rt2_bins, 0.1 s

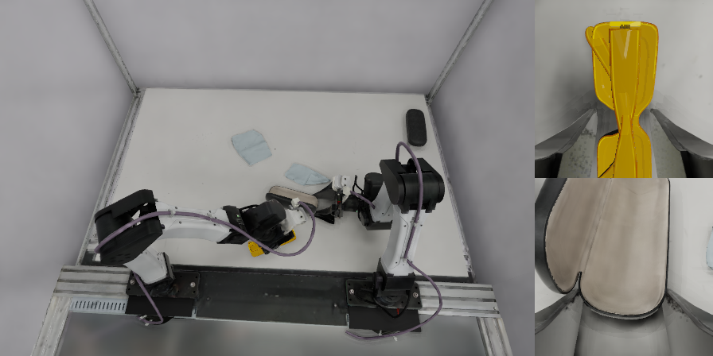R 264 -123 17, 12 99 -12, 99 -12 0, 60. L 144 -4 24, 26 -51 -82, -89 -45 0, 42. Camera -182 -12 960, 49 4 -87, 5 -100 -2

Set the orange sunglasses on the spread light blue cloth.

0 128 128 128 128 128 128 102 128 128 128 128 128 128 142
